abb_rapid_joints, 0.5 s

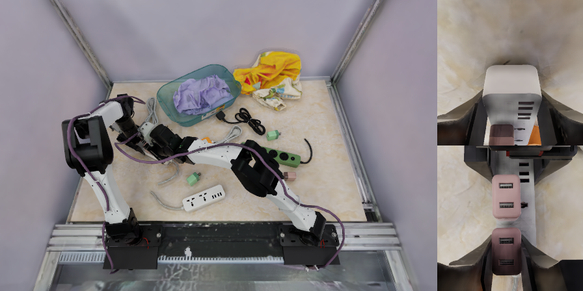R joints 61 138 109 -8 0 0, 307 249 60, 38 70 -61, 88 -48 -1, 26. L joints 7 120 85 -56 0 -54, 360 323 16, -3 0 -100, 88 -48 -2, 49. Camera -112 -22 857, 49 3 -87, 0 -100 -3
T_ROB_R: MoveAbsJ [61.0,138.0,109.4,-8.3,-0.1,-0.3], vmax, fine, tool0;
T_ROB_R: g_MoveTo 26.1;
T_ROB_L: MoveAbsJ [7.4,119.8,84.8,-56.3,-0.2,-54.1], vmax, fine, tool0;
T_ROB_L: g_MoveTo 48.8;

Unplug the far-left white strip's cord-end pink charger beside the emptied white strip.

T_ROB_R: MoveAbsJ [61.0,131.8,119.1,-20.3,-0.5,-1.0], vmax, fine, tool0;
T_ROB_R: g_MoveTo 0.0;
T_ROB_L: MoveAbsJ [7.8,119.6,84.3,-55.1,0.1,-53.7], vmax, fine, tool0;
T_ROB_L: g_MoveTo 7.1;
